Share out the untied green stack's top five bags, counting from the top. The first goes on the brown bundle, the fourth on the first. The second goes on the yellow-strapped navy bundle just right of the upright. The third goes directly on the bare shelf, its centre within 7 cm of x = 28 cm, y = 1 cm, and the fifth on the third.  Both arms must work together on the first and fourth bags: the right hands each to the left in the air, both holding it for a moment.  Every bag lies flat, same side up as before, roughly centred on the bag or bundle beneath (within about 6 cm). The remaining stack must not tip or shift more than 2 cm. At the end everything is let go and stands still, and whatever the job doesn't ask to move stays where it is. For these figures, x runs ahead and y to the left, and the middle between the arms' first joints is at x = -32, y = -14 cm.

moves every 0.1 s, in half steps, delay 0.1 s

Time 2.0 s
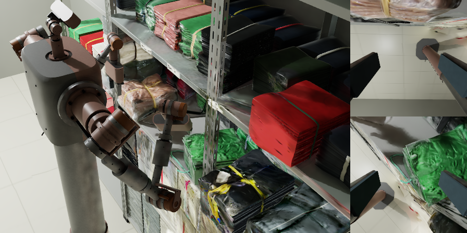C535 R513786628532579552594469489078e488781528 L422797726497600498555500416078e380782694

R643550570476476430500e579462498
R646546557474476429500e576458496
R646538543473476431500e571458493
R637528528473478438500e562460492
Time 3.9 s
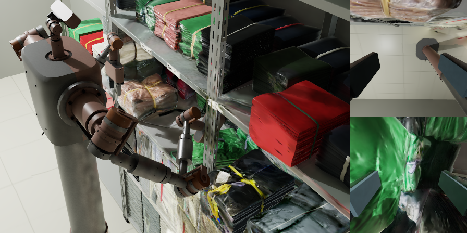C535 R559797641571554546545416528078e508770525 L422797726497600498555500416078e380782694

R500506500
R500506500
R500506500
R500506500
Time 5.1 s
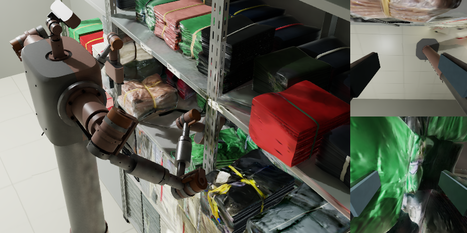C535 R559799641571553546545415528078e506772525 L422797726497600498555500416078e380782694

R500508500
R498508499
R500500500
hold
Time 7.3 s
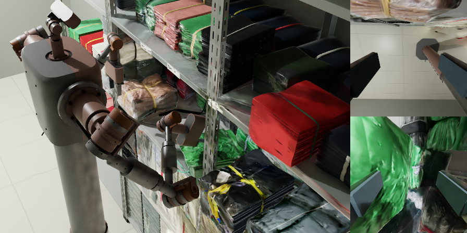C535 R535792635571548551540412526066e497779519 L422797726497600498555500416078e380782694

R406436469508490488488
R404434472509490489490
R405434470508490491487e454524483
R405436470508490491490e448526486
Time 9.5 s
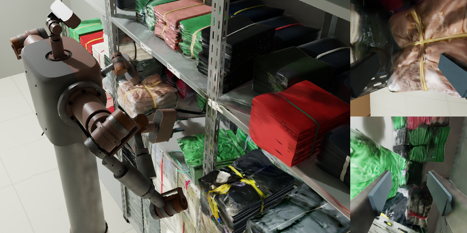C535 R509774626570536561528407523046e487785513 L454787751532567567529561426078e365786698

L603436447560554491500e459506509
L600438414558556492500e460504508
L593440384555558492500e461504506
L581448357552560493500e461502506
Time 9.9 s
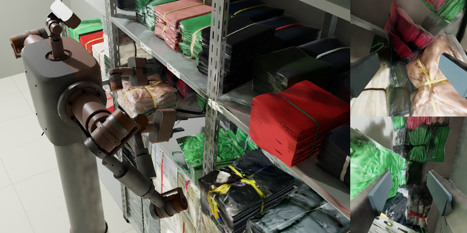C535 R509774626570536561528407523046e487785513 L476773736564533570508587451078e357787699

L565458338550560492500e459502505
L547470329545558493500e462502504
L529482329539554494500e467500503
L514488336535548494500e472500503
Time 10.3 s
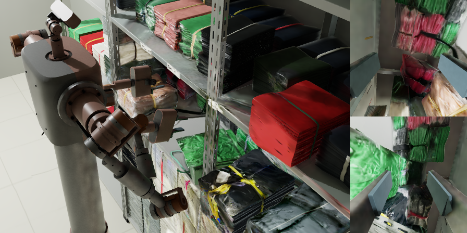C535 R509774626570536561528407523046e487785513 L487765702589509544500598481078e350787700

L502494352529542495500e477500502
L495498378521534497500e483500501
L491500409515524498500e487500501
L493502448510514499500e493500500
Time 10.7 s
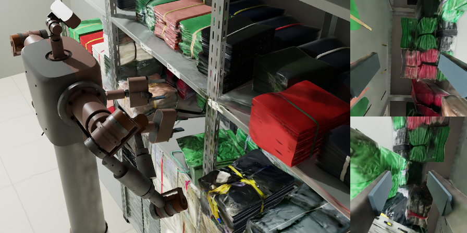C535 R509774626570536561528407523046e487785513 L487764675598500520500600499078e346787700

L497502479503506499500e496500500
L499502494
hold
hold
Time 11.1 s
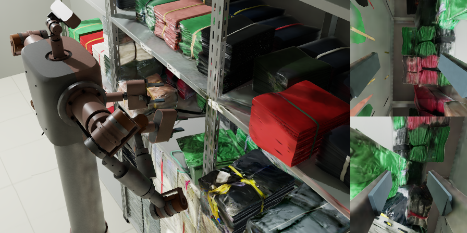C535 R509774626570536561528407523046e487785512 L486764673598500518500600500078e345787700

hold
R497510493503498499500
R496520488504496500500
R496528483503494499500
R498526485504494498500e473510442
R498526485506494499500e465512440
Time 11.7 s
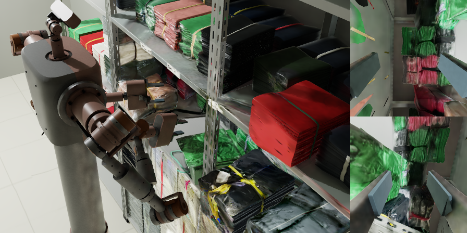C535 R508778624568533566526406520046e486785505 L486764673598500518500600500078e345787700

R496528483506494502500
R497530482504494500500
R496528483506494499500
R496528483506494499500e469502447
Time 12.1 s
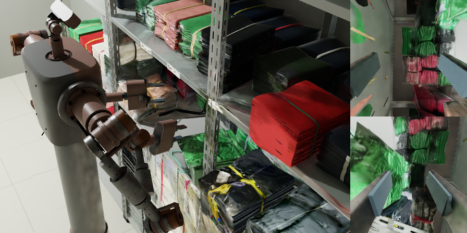C535 R508783621565529570525405517046e482786494 L486764673598500518500600500078e345787700

R496528483504494498500e463502450
R497528482504496500500
R499528483504496500500
R499528483506494499500
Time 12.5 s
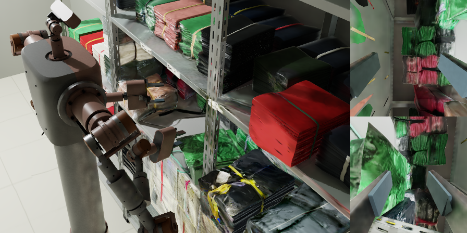C535 R507788618562526574524404514046e477785484 L486764673598500518500600500078e345787700

R496528483504494498500e473494457
R496528483503494499500e466496460
R498528485504496500500
R498528485506496499500
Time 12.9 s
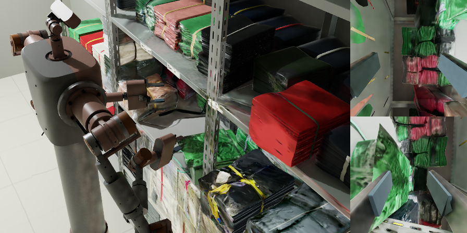C535 R506793616559523577523403511046e474784476 L486764673598500518500600500078e345787700

R498528485506494499500
R499530487
R500532488501496498500
R498530492e475498484
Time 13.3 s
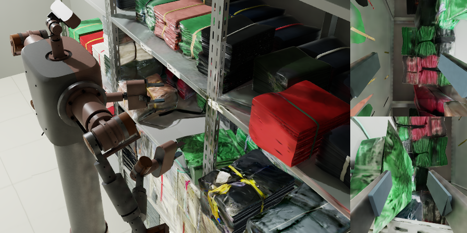C535 R506800613556520580522403508046e471783471 L486764673598500518500600500078e345787700

R500530493500498500500e473500487
R502530497
R504530498
R504530500
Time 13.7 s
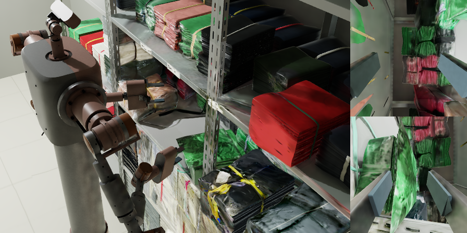C535 R506806612556520580522403509046e468783470 L486764673598500518500600500078e345787700

R508528503
R516520505
R523512508
R527504510
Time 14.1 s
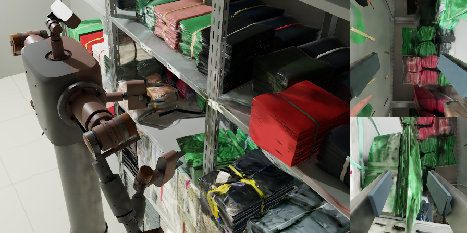C535 R509810613556520580522403509046e468783471 L486764673598500518500600500078e345787700

R530500509
R525488509
R519478507
R517472506
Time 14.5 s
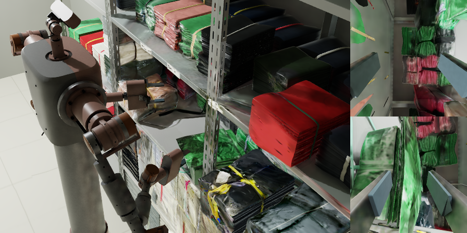C535 R513808615556520580523403508046e472783472 L486764673598500518500600500078e345787700

R517472506
R510482504503500499460
R504492500503500499460
R500500500500498500473
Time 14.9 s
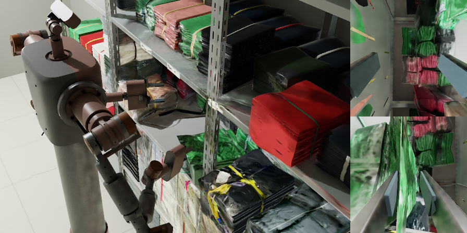C535 R516804616556519581522403508010e475782473 L486764673598500518500600500078e345787700

R500500500500500500490
R500500500500500500491
R500500500500500500491
R494454510504498490491
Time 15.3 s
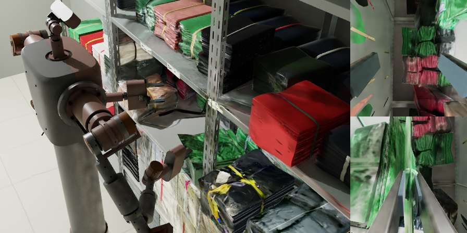C535 R516804615556519581522403508010e476782473 L486764673598500518500600500078e345787700

R485408519506494483491
R482392536507492481491
R483396546508492484491
R484410563508492488491
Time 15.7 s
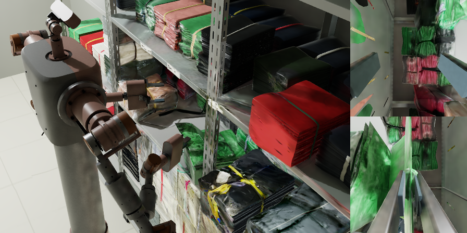C535 R513785621554509583510401505010e480782478 L486764673598500518500600500078e345787700

R480418580506490490491
R483428591504490493491
R484432596503490495491
R483434598505490496491e528502598
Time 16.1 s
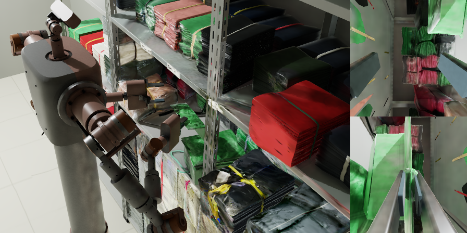C535 R510771638549504587504400503010e487783493 L486764673598500518500600500078e345787700

R481432597505490496491e522498599
R482432595505490496491
R484432596503490495491
R490460557502494497491
